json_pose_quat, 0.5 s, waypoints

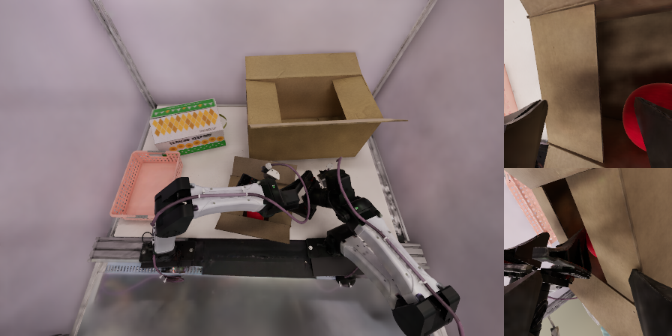R 145 -134 137, 44 67 -61, -43 -44 -79, 85. L 174 17 106, 67 27 -69, -21 -82 -53, 87. Camera -128 -5 838, 50 -1 -87, -2 -100 -1
{"right": {"position": [0.145, -0.134, 0.137], "rotation": [0.432, -0.842, 0.308, -0.101], "gripper": 0.085}, "left": {"position": [0.174, 0.017, 0.106], "rotation": [0.222, -0.898, 0.197, -0.324], "gripper": 0.087}}

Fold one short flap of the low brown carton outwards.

{"right": {"position": [0.136, -0.144, 0.110], "rotation": [0.390, -0.856, 0.328, -0.088], "gripper": 0.086}, "left": {"position": [0.177, 0.023, 0.109], "rotation": [0.246, -0.888, 0.198, -0.334], "gripper": 0.086}}
